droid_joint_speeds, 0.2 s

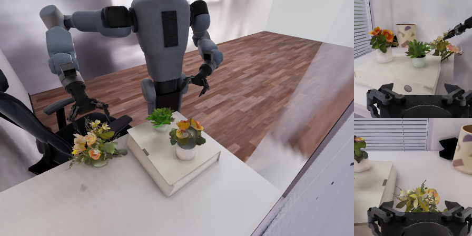R joints -143 42 92 130 64 -18 -12, 347 -407 154, 79 19 -58, 23 -97 0, 103. L joints 111 -62 -38 -142 -12 13 40, 253 31 143, 52 -80 -32, -84 -54 0, 103. Camera 903 -339 592, -71 33 -63, 42 91 0

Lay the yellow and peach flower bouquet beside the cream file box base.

[-0.23, 0.55, 0.52, 0.17, 0.01, -0.11, -0.52, 0.00, 0.00, 0.00, 0.00, 0.00, 0.00, 0.00, 0.00, 0.00]
